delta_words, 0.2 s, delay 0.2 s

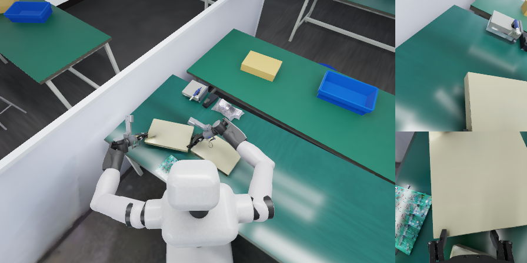R -43 1192 655, -66 75 3, 34 28 90, 70. L -340 1199 727, 34 65 68, 94 -28 -20, 0. Camera 1256, 0 85 53, 100 0 0

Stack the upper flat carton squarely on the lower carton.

R right 6 up 14 near 6 cw 1 L right 14 up 8 near 2 cw 1 tipright 1
